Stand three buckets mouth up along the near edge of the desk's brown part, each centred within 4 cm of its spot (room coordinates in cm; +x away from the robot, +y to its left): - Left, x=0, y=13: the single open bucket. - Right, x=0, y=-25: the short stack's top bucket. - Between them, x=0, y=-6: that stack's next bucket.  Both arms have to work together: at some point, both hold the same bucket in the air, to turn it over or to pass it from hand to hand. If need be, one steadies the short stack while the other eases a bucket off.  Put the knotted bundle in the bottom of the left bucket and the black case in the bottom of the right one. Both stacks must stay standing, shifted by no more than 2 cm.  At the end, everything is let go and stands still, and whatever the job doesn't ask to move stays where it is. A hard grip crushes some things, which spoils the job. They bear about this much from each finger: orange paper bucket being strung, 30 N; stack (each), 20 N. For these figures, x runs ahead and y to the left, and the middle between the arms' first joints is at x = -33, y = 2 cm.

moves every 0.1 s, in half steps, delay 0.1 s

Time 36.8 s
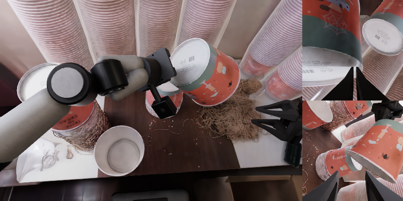C562 R569597292407523527494415552037e613543217 L515589320556563554427568497003e421569235

L504530468501498462500
L506532466501498462500
L506530466501498462500
L506530464501498462500
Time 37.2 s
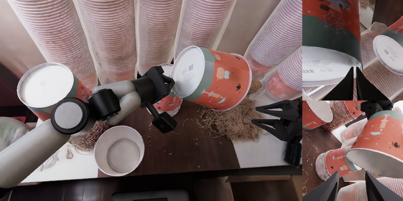C562 R569597292407523527494415552037e613543217 L517593314571543555449586499003e418579226

L506528464503498462500
L508528464503500462500
L508528464500500464500
L506526468500498468500
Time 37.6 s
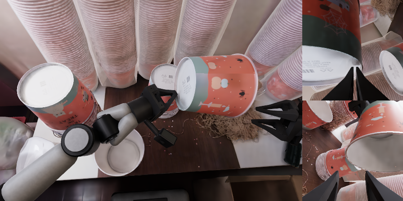C562 R569597292407523527494415552037e613543217 L519597307580521556474596502003e418589219

L505520478500498476500
L507514480499500480500
L509512481501500482500
L507514482499500484500
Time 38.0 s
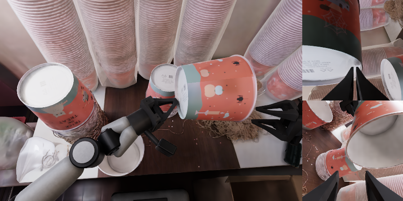C562 R569597292407523527494415552037e613543217 L520599303582506556490599504003e419595214

L505518484497500486500
L503512488499500488500
L505510490499500492500
L507510488499500492500
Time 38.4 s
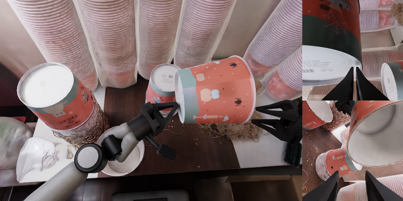C562 R569597292407523527494415552037e613543217 L520600301582499557499600504003e421598211

L507510488501500490500
L505514486499500490500
L505512490498500494500
L505508492
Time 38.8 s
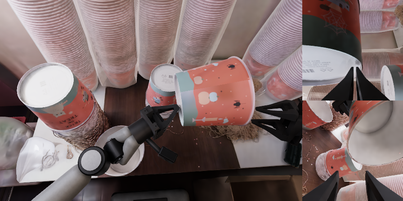C562 R569597292407523527494415552037e613543217 L521601300582494557504600504003e422600210

L502506494
L502506494
L502506494
L502506496
L502506496
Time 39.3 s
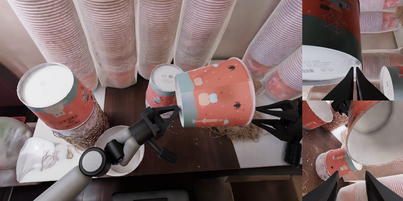C562 R569597292407523527494415552037e613543217 L521601299582493557505600504003e422600210

hold
hold
hold
hold
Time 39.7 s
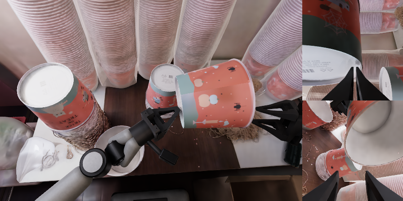C562 R569597292407523527494415552037e613543217 L521602299582494557505600504003e422600210

R484504497
R466506494
R450510493498500502495
R448510493498500502495
R456506495
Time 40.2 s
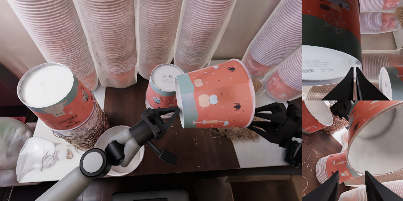C562 R562598290406523526494415553034e613543216 L521602299582494557505600504003e422600210

R464504498
R472504500
R476504498
R480502499
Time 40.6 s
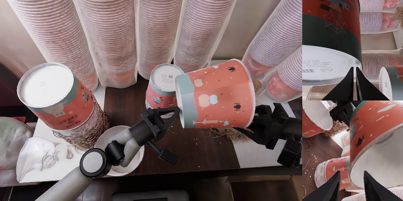C562 R555599289406523526495415553033e613543216 L521602299582493557505600504003e422600210

R484502501
R490502501
R490502499
R486504499
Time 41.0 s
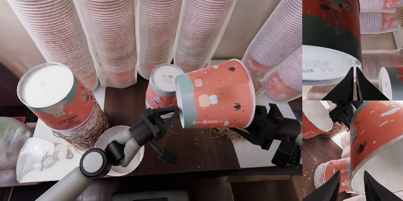C562 R552600289406523527495415553033e613543216 L521602299582493557505600504003e422600210

R484502499
R486502501
R492500501502500498473
R498500502502500498473
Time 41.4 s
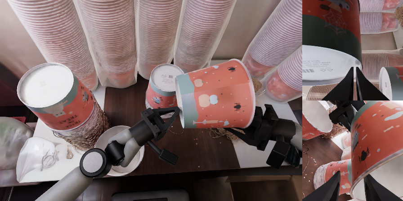C562 R550600289406523527495415553026e613543216 L521602299582493557505600504003e422600210

R498500500500500500487e506508496
Re506508496
R498506496
R500504498
